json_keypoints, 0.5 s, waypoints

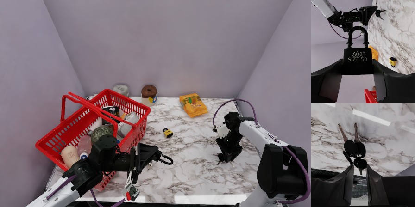R 273 -339 73, -2 0 -100, 37 -93 -1, 25. L 183 41 272, 9 -96 -27, -8 26 -96, 57. Camera -79 30 826, 70 1 -72, 2 -100 1
{"right": {"points": [274.7, -338.6, 193.4, 264.4, -317.7, 73.6, 281.2, -359.4, 73.3]}, "left": {"points": [173.2, 155.9, 303.7, 180.2, 50.6, 234.9, 186.7, 30.7, 308.8]}}

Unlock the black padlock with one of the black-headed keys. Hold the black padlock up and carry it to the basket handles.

{"right": {"points": [249.5, -349.1, 154.2, 242.5, -334.3, 34.3, 254.2, -364.0, 34.2]}, "left": {"points": [173.2, 155.9, 303.8, 180.8, 48.4, 243.0, 186.0, 32.9, 300.7]}}
